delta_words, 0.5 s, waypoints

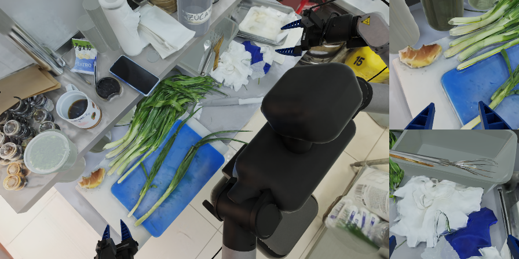R 353 780 584, -77 59 25, 30 -2 95, 102. L -260 792 -120, -32 56 76, 93 4 36, 40. Camera 1019, 0 97 26, 100 0 0

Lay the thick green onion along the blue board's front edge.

L right 1 down 4 away 2 tipaway 0 close 14
